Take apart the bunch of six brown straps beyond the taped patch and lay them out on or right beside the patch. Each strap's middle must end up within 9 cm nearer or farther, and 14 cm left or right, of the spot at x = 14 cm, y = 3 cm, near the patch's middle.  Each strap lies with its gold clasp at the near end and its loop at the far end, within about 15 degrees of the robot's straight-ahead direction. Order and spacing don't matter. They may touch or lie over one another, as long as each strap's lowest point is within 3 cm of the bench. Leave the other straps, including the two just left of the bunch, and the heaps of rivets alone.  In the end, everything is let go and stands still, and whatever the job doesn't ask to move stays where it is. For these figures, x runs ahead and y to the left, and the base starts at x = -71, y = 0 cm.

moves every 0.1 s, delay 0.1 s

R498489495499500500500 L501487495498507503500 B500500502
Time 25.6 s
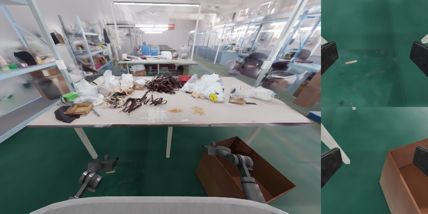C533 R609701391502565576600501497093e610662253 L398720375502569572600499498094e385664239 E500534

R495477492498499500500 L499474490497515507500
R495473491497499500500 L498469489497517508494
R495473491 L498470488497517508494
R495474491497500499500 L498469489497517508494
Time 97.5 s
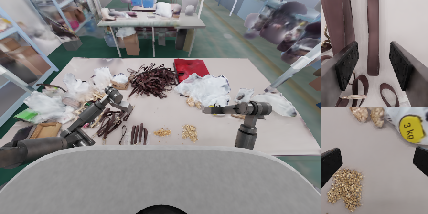C555 R595664354499586550600501500093e609651263 L427696371505599513594500466039e384634295 E500555

L499509499500501499500
L499508499499502500500
L499509499
L500510500
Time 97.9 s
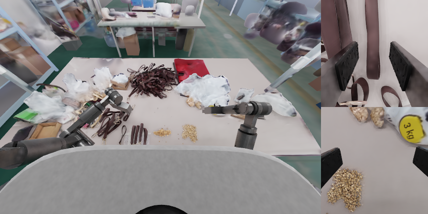C555 R595664354499586550600501500093e609651263 L426700370505599512593500464039e383635294 E500555

L500511500
L500511500
L500511500
L500510500
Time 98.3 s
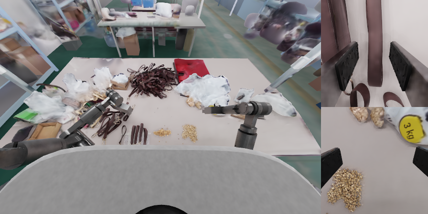C555 R595664354499586550600501500093e609651263 L426704370505599512593500464039e383635294 E500555

L499509500
L500508500
L500506500
L500505500
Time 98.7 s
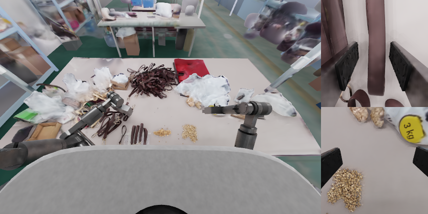C555 R595664354499586550600501500093e609651263 L425708370505599512593500464039e384636293 E500555

L500503500500500500461
L500500500500500500461
L500500500500500500481
L500500500501500500482
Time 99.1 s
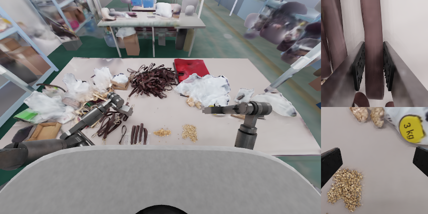C555 R595664354499586550600501500093e609651263 L425709370505599512593500464018e384636293 E500555

L500499500501500500482
L500500500500500500483
L500494500
L500487500
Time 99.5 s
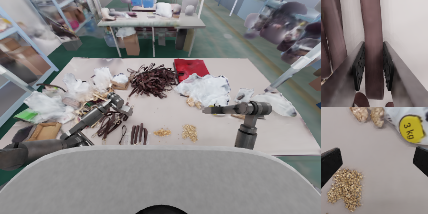C555 R595664354499586550600501500093e609651263 L426709370505599512593500464018e384636293 E500555

L500484500
L500482500
L500482500
L500482501
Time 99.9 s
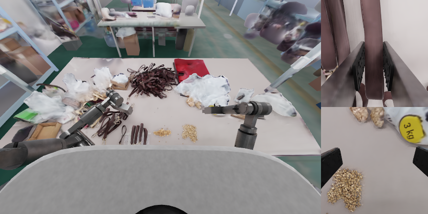C555 R595664354499586550600501500093e609651263 L426702370505599512593500464018e383635294 E500555

L502476491500507500490
L504470480500514500490
L504471470500517500490
L506473464500518500490
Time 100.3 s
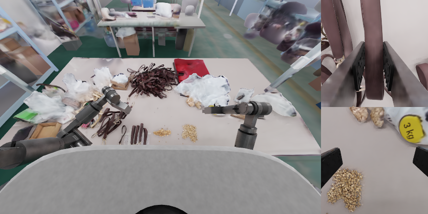C555 R595664354499586550600501500093e609651263 L428691364507599512587499451018e380634294 E500555

L503486479500510500490
L500497495
hold
hold
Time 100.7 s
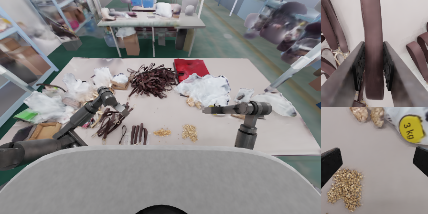C555 R595664354499586550600501500093e609651263 L429686357509599510580499441018e376634293 E500555

hold
Le500500500
L501500499500503500490e500499500
L502500498500507501490e499499501
L503500497500510501490e499498502
L503501496500512501490e498498502
L504501496501515502490e498497502
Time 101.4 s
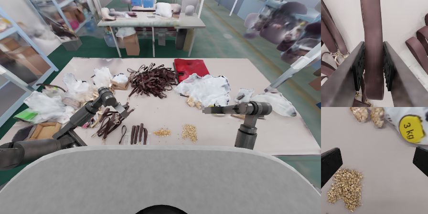C555 R595664354499586550600501500093e609651263 L430686356509599509571500430018e376634293 E500555

L505501495501518502490e497497503
L505502493500520502490e497496503
L505502493500522502490e497496503
L505502492500524502490e497496503
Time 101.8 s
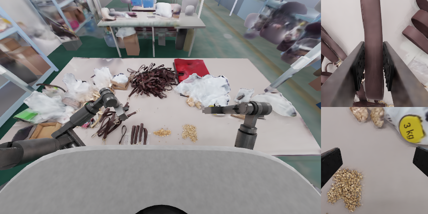C555 R595664354499586550600501500093e609651263 L432687353508599508550503414018e375633294 E500555

L505502491500525502490e496496503
L505503490500526502490e496496503
L505503489500528502490e496495503
L505503489500528502490e496495504
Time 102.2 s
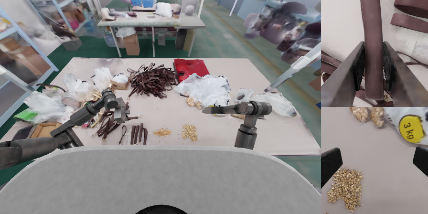C555 R595664354499586550600501500093e609651263 L434689349507600504507504400018e373631296 E500555

L504504488499529502490e495495504
L503504487499530501490e495495504
L503503487499530501490e495495503
L502504486499529501490e496495503
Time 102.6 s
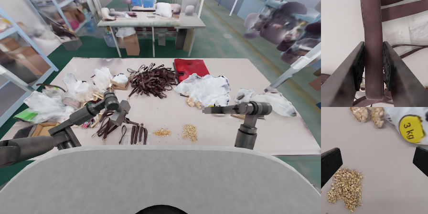C555 R595664354499586550600501500093e609651263 L436691343506600500461502408018e371629297 E500555

L502504486499529501490e495495503
L501505486499529501490e496495503
L500504486498528500490e495495503
L499504486498527500490e496495503
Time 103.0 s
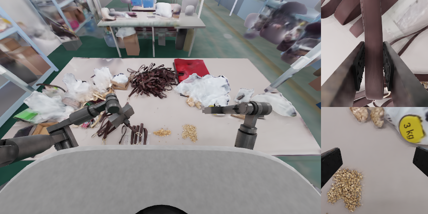C555 R595664354499586550600501500093e609651263 L437693337504600495425500434018e370627299 E500555

L499504486498526500490e496495503
L499504486498525500490e497496503
L499504487498523500490e497496502
L498504488498521499490e497496502
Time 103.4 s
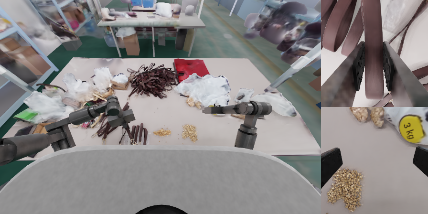C555 R595664354499586550600501500093e609651263 L436695331501600491405498468018e368625300 E500555

L498503489498520499490e496496502
L498503490498518499490e498496502
L498502491498515499490e498497502
L498502492498513500490e499497502
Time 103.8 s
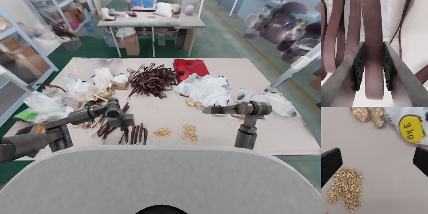C555 R595664354499586550600501500093e609651263 L435696327500599488400500495018e367624301 E500555

L499501494499510500490e500498502
L499500496499507500490e499499501
L499500498499504500490e499499500
Le499499500
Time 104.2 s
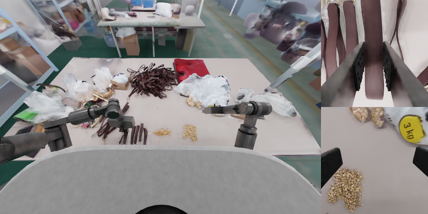C555 R595664354499586550600501500093e609651263 L435696325499599486400500506018e367623301 E500555

hold
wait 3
L500505499
L501510499
L501511500e508519484
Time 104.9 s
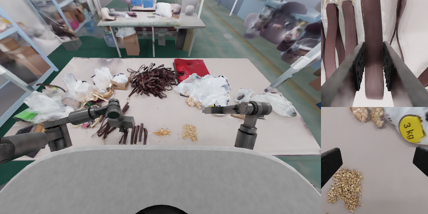C555 R595664354499586550600501500093e609651263 L435698325499599486400500507018e367625300 E500555

L500511500e511524479
L501512498
L501512498
L501512500e509516483
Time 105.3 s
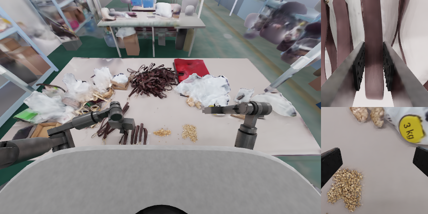C555 R595664354499586550600501500093e609651263 L434704324498599486400499507018e371631294 E500555

L501512500501500499490e512520479
L502510498
L500508499
L500506500e511512488
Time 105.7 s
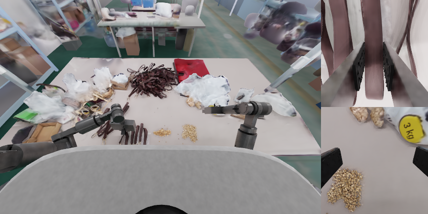C555 R595664354499586550600501500093e609651263 L435708324499599487400500507018e374636289 E500555

L500504500e514514485
L501502499500500500514
L501500500500500500512
L500500500500500500505
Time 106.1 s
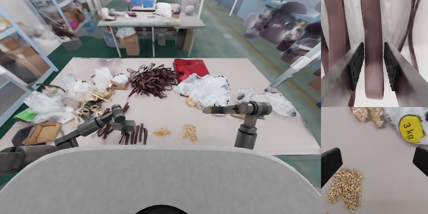C555 R595664354499586550600501500093e609651263 L435709324499599487400500507031e376639286 E500555

hold
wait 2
L500493500
L500487500
L500480500
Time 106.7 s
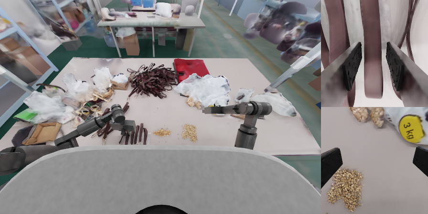C555 R595664354499586550600501500093e609651263 L435707324499599487400500507030e377639286 E500555

L500475500e508501501
L492467506500500500509e503497505
L485461510500500500509
L480460512500500500513
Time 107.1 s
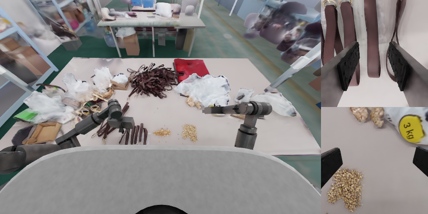C555 R595664354499586550600501500094e609651263 L432693326499599486400500508039e377637289 E500555

L480460512500500500511
L480459513500500500513
L481459513500500500511
L489477507
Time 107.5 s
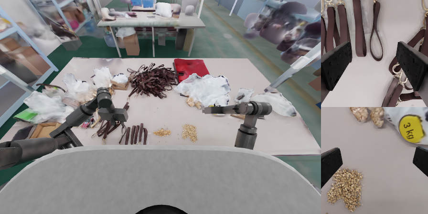C555 R595664354499586550600501500093e609651263 L423676331499599486400500508059e373631295 E500555

L498494502
L500500500
hold
hold
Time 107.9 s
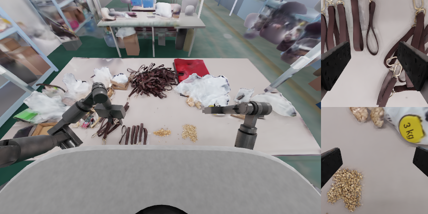C555 R595664354499586550600501500093e609651263 L423674332499599486400500507060e372629297 E500555

hold
hold
hold
hold
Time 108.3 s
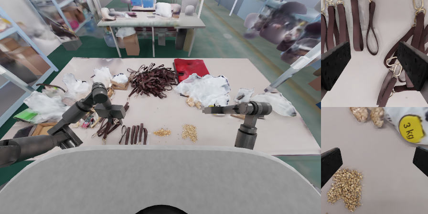C555 R595664354499586550600501500093e609651263 L423674332499599486400500507060e372629297 E500555

hold
hold
hold
hold
